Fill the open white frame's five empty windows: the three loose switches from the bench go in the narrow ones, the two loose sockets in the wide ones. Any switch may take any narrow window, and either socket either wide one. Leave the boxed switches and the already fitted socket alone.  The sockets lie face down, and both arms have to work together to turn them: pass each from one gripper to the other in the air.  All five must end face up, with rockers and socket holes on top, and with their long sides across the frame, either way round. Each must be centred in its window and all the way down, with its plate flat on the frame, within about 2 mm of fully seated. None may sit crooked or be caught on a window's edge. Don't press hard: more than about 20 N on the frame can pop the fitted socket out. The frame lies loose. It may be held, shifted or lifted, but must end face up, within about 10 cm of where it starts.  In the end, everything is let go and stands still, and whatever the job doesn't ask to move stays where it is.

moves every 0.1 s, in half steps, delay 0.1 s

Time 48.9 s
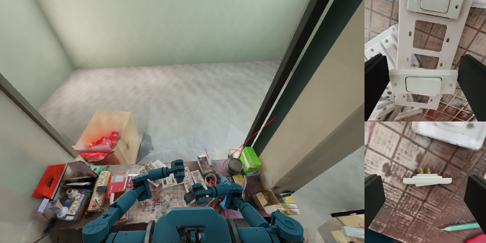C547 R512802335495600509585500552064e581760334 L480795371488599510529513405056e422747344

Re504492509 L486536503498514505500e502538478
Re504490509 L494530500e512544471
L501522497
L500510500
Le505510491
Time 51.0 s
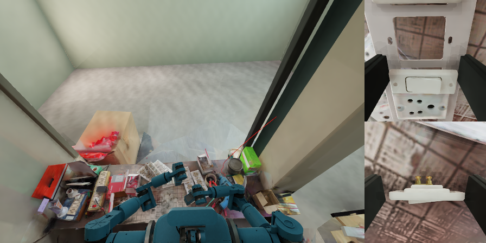C547 R512813335496600506585500553064e585762334 L478804371487599510523513403056e427760334

hold
hold
hold
hold
hold
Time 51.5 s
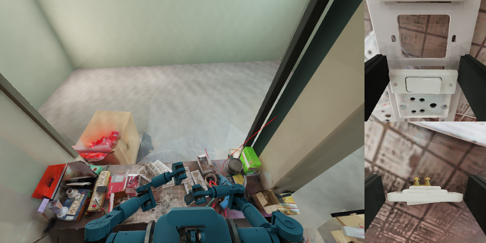C547 R512813335496600506585500553064e585762334 L478804372486599510523513404056e428761334

L500502500
L500504500
L498504501
L498504501
Le511510489
L500504500e515510488
L504506499
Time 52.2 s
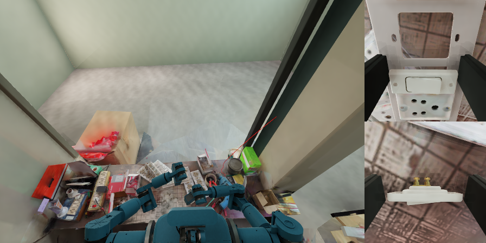C547 R512813335496600506585500553064e585762334 L478805372486598511523513404056e428762333

hold
L500502500
L500504500
hold
L500500500
hold
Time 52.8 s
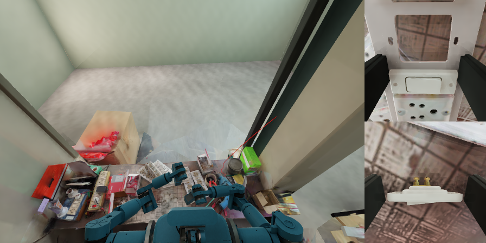C547 R512813335496600506585500553064e585762334 L478806372486598511523514404056e429762332

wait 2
R500500500500500500485 L500500500500500500514
R500500500500500500485 L500498500500500500511
R500500500500500500493 L500500500
R500500500500500500494
R496466501501510504494 L502470495499502498500
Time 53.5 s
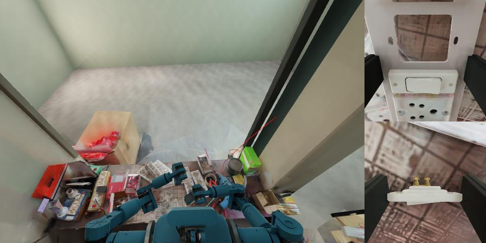C547 R512813335496600506585500553056e585761334 L478806372486598511523514404067e429762332

R493432505502518506504 L507440491497506497500
R483442511501538514500 L509442490495512493500
R476462516502556523500 L504456488494518491500
R472476517498572529500 L500460483494524490500
R468480521494584535500 L499458481492528486500
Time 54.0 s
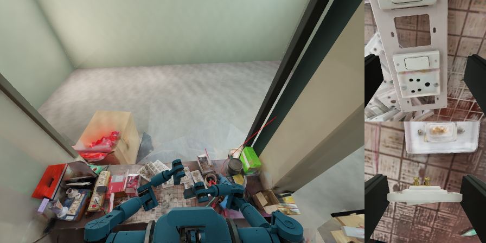C547 R509801339487598511598511518056e584762333 L479794368492599507512508401067e429759334

R468482521489586537500e507540463 L500456483494528485500
R468484521485584538500e505540459 L498456484494528485500
R468482523481584540500 L499456481494528485500
R468482521477582541500 L499458481496528484500e465482520
R465484520473580545500 L499456481498528484500e459478522
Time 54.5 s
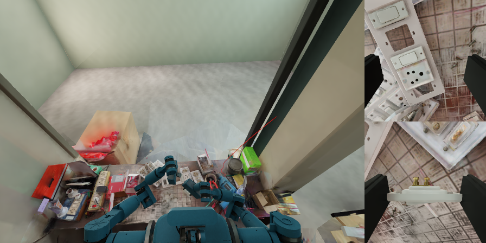C547 R500795347462590521562542434056e584775319 L479782362509600500482501402067e424757337

R467484519469578547500e496538441 L493456483498528484500
R468482521463576547500e494532446 L499462486497524486500
R468482523461572548500 L499470487497518488500
R469486519462564545500 L503492490501512491500e468490511
R472488515463556542500e490520452 L504512494500506496500e464494508
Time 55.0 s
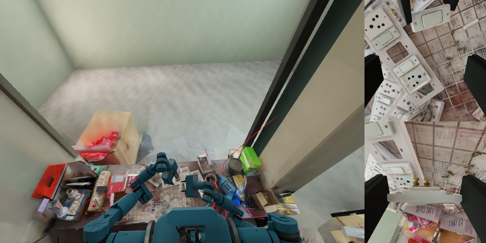C547 R491790353441576528485524404056e581784304 L479774358521598495463503407067e418754340

R480490510471538531500e509510484 L501530497
R491496510481524518500 L507542497
R494496507491514510500 L506536498
Re527496524 L504522499
Re530494531 L502510499
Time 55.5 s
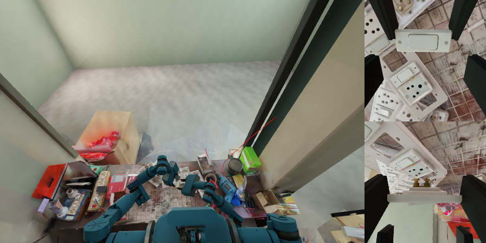C547 R486788354434570529462503408056e580786298 L481781358521598495462504407067e414756339

R503502503
hold
hold
hold
hold
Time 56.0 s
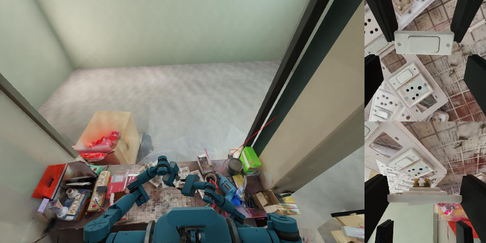C547 R487788355435570530462504408056e583786301 L481781358521598495462503407067e413757339

L502510499500502500500
L504520499
L504522499498502501500
L504520499
L504518499
L504516499
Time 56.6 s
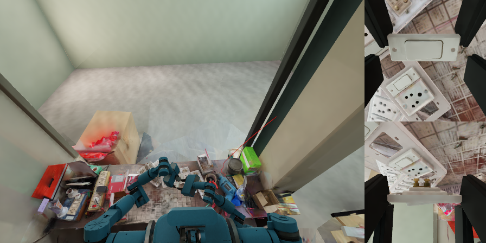C547 R487788355435570530462504408056e583786301 L482786358521598494461503408067e413759338

L502510499
L502506499
hold
hold
hold
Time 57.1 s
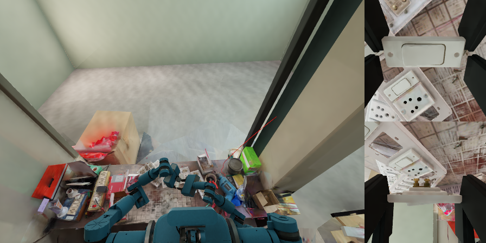C547 R487788355435570530462504408056e583786301 L482788357521598494461503408067e413760337

hold
L500500500500500500482
L500500500500500500482
L500500500500500500492
L500500500500500500494
L500500500500500500494
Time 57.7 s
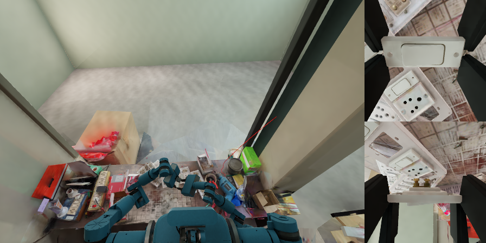C547 R487788355435570530462504408056e583786301 L482788357521598494461503408056e413760337

L500500500500500500494
L500500500500500500504
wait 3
R500500500500500500514
R500500500500500500512
R500500500500500500505
hold
hold
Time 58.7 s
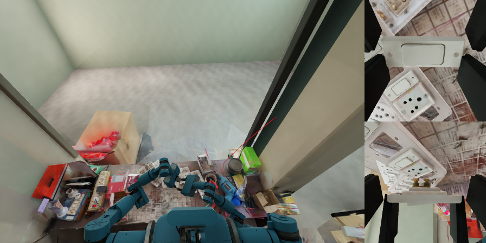C547 R487788355435570530462504408068e584786301 L482788357521598494461503408056e413760337

hold
R509492496
R516482492
R519476477508492499500e534494525 L496500501
R519472467516482496500e547494531 L494500502501496502500
R504492455533466491500 L471504507503480512500
R481506445546456491500 L451508513504466520500
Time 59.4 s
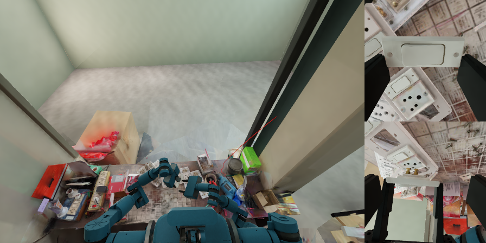C547 R490782348432567530476519405068e590785305 L479789358517598496467502406056e413760336

R471520432552448486500 L426512518507450529500
R466522425561442485500 L404514525513434538500e508514488
R473520437553452488500 L412520522515440533500e504520483
R480516448543464490500 L429524517514452525500
R486508469526478494500e503506486 L451532513510470515500
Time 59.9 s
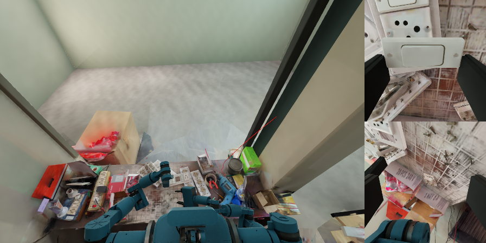C547 R482787331426561529521562424068e598785306 L458793364488599509517511402056e412763334

R493506483512488497500e496510480 L475540508505486507500
R500504494504496499500 L487532505501494504500
L494520502e506518483
L500508500e511514485
L503504497
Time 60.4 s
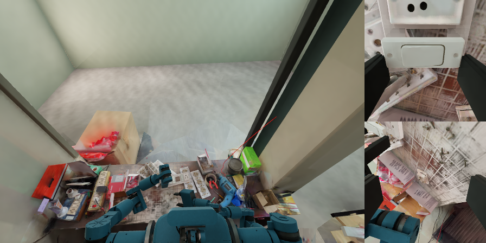C547 R481788330426560529526566429068e599786305 L454800365484598510523514404056e411766332

hold
hold
L501506502497500503500
L502512506497500508500
L501512504498500505500
L501510502
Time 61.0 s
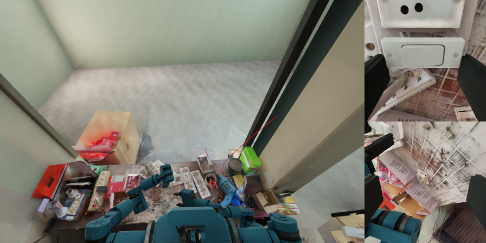C547 R481788330426560529526566429068e599786305 L454802366480598508523512404056e412767331

L500506500e511510489
Le512510491
hold
hold
hold
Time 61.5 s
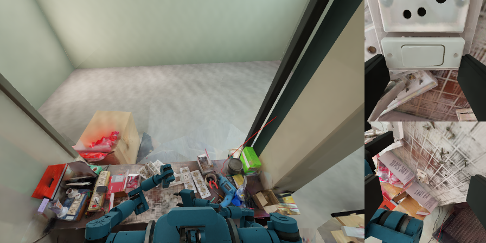C547 R481788330426560529526566429068e599786305 L455802366481598508523513404056e414768330

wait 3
L498502501
L497504499
L499504498
L500504500e509510490
L498504501e511510489
L501504497
L500504500
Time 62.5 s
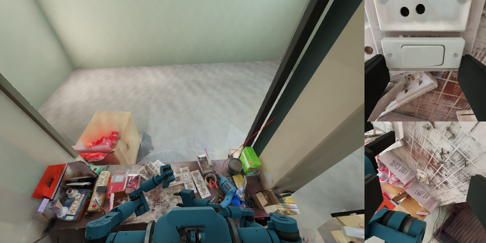C547 R481788330426560529526566429068e599786305 L454803366480598508523513404056e414769328

L500504500
L500506500
L500504500
L498502501
L499502503
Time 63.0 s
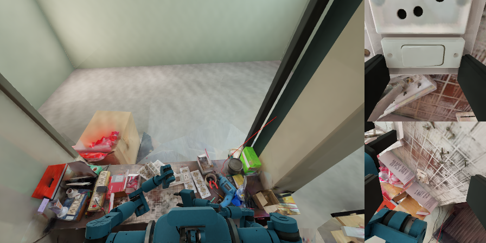C547 R481788330426560529526566429068e599786305 L454804366481598508523513404056e414770328

L501502502e510508492
L500502500e511508489
L500500500
L500500500
hold
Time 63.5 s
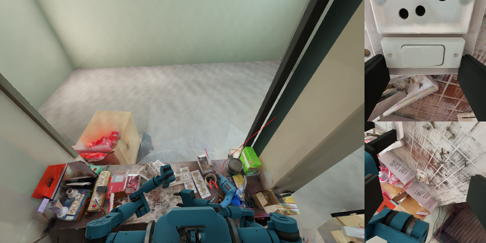C547 R481788330426560529526566429068e599786305 L454804366481598508523513404056e415771327

hold
L500498500500500500514
L500498500500500500510
R492502501508494499500 L508472499497500497500
R484504502514488497500 L516444498493500492500
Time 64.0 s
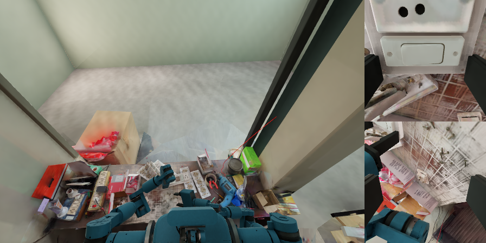C547 R481788329425560529526566430068e599785305 L454804366480598507523512403067e416770328

R467510502528478493500e489492515 L525448503486500482500
R452512504541466490500e486486525 L526462505481500473500
R437516503557456486500 L529464508473498465500e483464533
R426518508569450484500 L532462511468498461500e472458537
R422520509573448482500 L527460513467498459500
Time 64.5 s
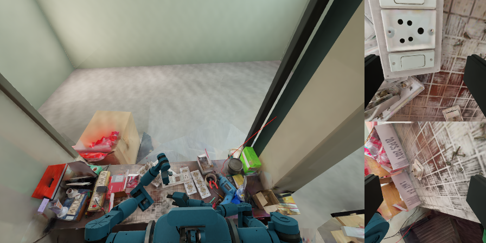C547 R466792330422555528552583479068e594779315 L462792366507599485523484404066e417762334

R420520510573448484500 L532460511466500457500
R419520508575448483500e452448553 L535460512466500457500e480466525
R419520508578450485500e443448546 L535460512466498457500e473464525
R417518507577452487500 L527460513467498459500
R419520508578452485500 L530460512469498459500
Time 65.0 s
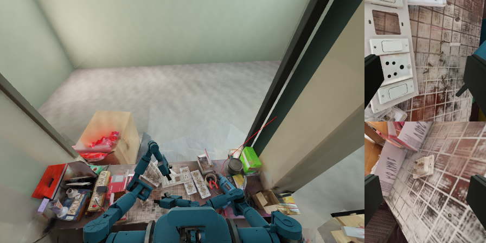C547 R446796332417549526554564554068e584767328 L470783369541581458510450414066e413755339

R421518507576456485500 L527466509473498463500
R424518508575460488500e433470498 L522472506478498470500
R439528504558468490500e449498479 L513480506486498482500e484480513
R455538500542476492500 L509488505492500490500e480484510
R474536499526486496500 L499496503
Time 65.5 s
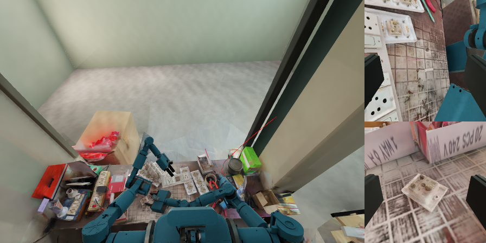C547 R427804334413543523528505596068e568758331 L476776371560557444495433426066e412749343

R487530501513494499500 L500498500
R496518500
R500506500
hold
hold
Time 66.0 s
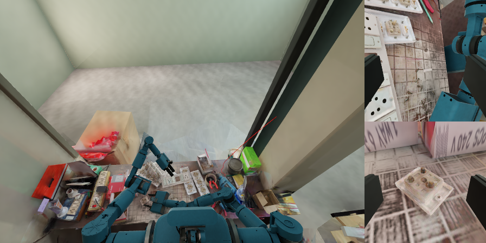C547 R425808334412542523525500597068e565761327 L476775371561556444495432427066e411748343

R494502500500500500489
R488504503500500500489
R477506502500500500495
R471510503
R473508502
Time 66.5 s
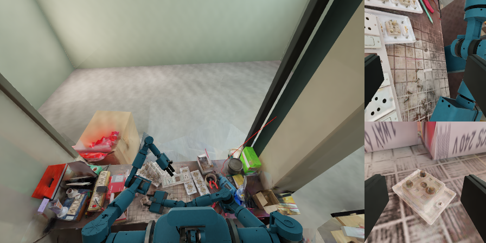C547 R421810335412542523525499597059e562761325 L476775371561556444495432427066e411748343

R480508504
R484508504
R486506503
R490504502
R494502500
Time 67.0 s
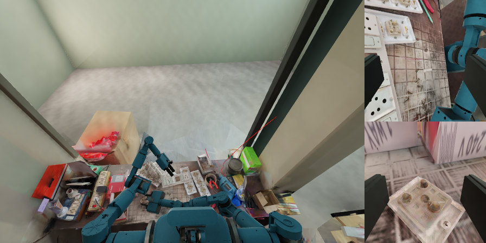C547 R417811336412542523525499597058e558762321 L476775371561556444495432427066e411748343

hold
hold
hold
hold
R500500500498500501465
R500500500498500501465
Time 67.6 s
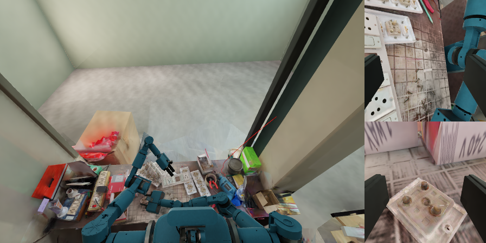C547 R417811336412542523525500597046e558762320 L476775371561556444495432427066e411748343

R500502500500500500478
R500502500500500500479
R500500500499500498479
R500500500500500500479
hold
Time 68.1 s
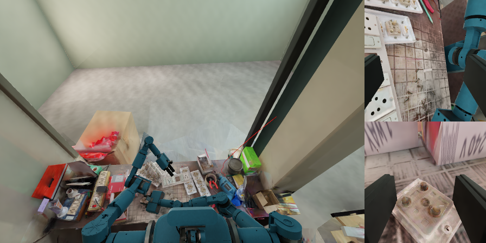C547 R416811335412542523525499597045e558761321 L476775371561556444495432427066e411748343

hold
R505468502492504501490
R512438504486508503490
R526444511471518509490
R538464515456526513490 L500502500
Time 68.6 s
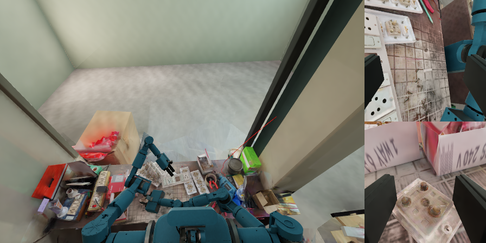C547 R419802336412542524532513594045e561760324 L476775371561556444495432427066e410748343

R553480516440536517490 L502502499e486498501
R564488520428544524490 L504502499e484498502
R566492521425546527490e567584440 L500504500
R568494520424546526490 L504504500
R567494519423546528490 L504502499
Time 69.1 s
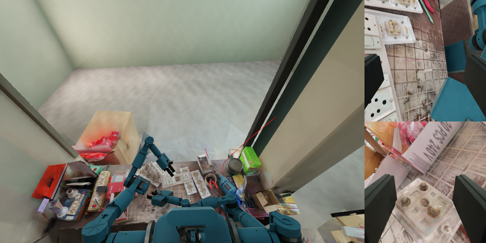C547 R435798341414542531552571547045e575773316 L476776371561556444495432427066e409748344

R569494522426546529490 L504502499
R569496522426546531490 L504502499
R568494520427546533490 L504502499e484498502
R568494520428546535490 L506504498e482498503
R568494520428546535490 L502504499
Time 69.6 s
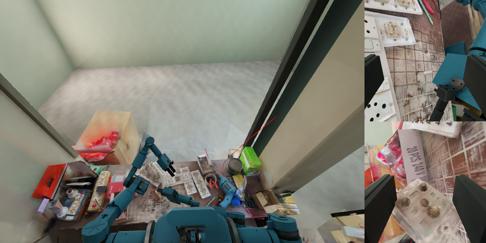C547 R453795347417540539529590468045e584788295 L477776370560556444495432426066e408748344

R570496520426546536490 L504502499
R568494520429546539490 L504502499
R568494520430544540490e498514419 L504504499
R568494520428544541490e496508431 L504502499
R569494522430544540490 L504502499
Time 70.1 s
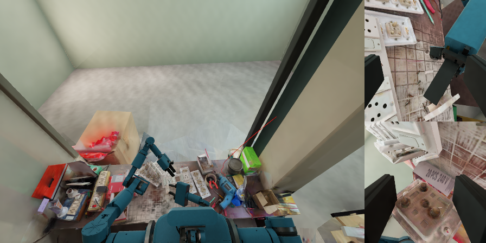C547 R471794352420540546475548416045e583793271 L478777370561557444495433426066e408748344

R568492520433544542490 L506504498
R564494520436542540490 L512510491e488508496
R559494518442540538490e493498460 L518516485e488516492
R546496514456530530490e513502484 L522524479
R537502511471520520490 L527526475
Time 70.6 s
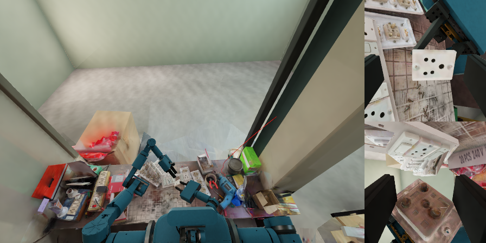C547 R486791357423538552439484422045e579793258 L481780368561557444495433426066e407750343

R522502506483512511490 L522520479
R510502503493506505490e527506515 L514512486
R505504502e533508519 L506504493
R506506504 L503502497e487500501
R503504503
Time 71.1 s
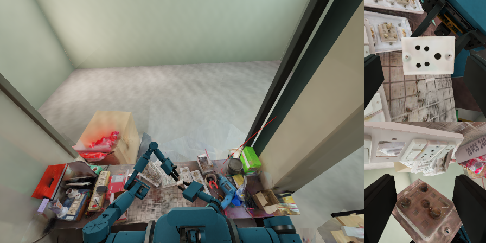C547 R489791357424539553436473428045e583794258 L485783365561556444494433426066e408753341

R504504500
hold
hold
hold
hold
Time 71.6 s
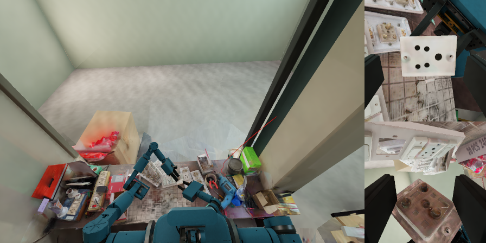C547 R489791357424538553436474428045e582794258 L485783364560556444494433426066e408753341

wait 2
L506502493498500501500
L515502488497500503500
L516506487
L514508486499502503500
L510510487
